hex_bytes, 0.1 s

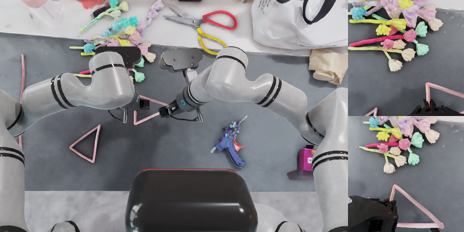R -18 780 109, -35 93 -11, 88 37 28, 0. L -110 774 126, -1 100 -1, 100 1 -1, 6. Camera 854, 0 99 13, 100 0 0

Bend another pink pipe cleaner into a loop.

7A480A780800800800FFF800800800800800800FFF
